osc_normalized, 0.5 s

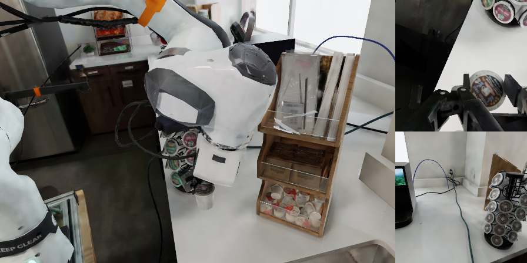R 379 -123 180, -6 46 -88, 99 12 -1, 47. Camera 200 -547 572, 34 80 -48, 89 -44 -9

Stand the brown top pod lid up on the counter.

[0.179, -0.181, -0.230, 0.065, 0.032, -0.040, 0.17]
